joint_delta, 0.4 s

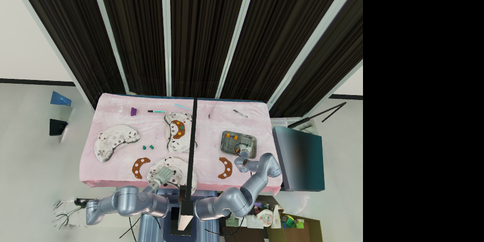R joints 44 -75 9 -87 -3 53 -43, 439 -395 46, 12 36 -93, 94 -33 -1, 35, tips -21 92 122, -37 124 139, -40 79 98, -50 82 79, -68 78 74. L joints 7 -102 -9 -107 87 37 69, 206 79 40, -3 -27 -96, 82 -56 13, 70, tips -8 78 130, 5 139 142, 15 78 86, 28 81 72, 46 79 68. Camera -146 24 1382, 51 0 -86, 4 -100 3

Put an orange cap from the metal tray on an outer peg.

R497494502508495499503499 L498497501504504501496479t500500500i500500500m500500500r500500500
